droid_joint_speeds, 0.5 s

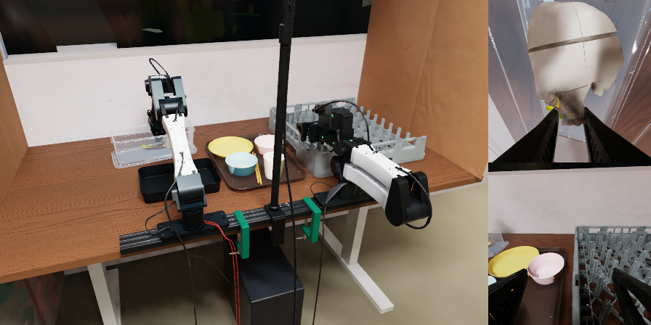R joints 6 0 1 -5 1 1, 243 -234 179, 100 7 -7, 7 -100 -1, 91. L joints 1 140 128 -64 -7 86, 535 285 74, 24 13 -96, -96 -9 -25, 25. Camera -823 367 688, 83 -27 -49, -31 -95 0

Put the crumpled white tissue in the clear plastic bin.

[-0.04, 0.19, 0.04, 0.08, -0.11, -0.08, 0.44, 0.00, 0.00, 0.00, 0.00, 0.01, 0.00, 0.54]
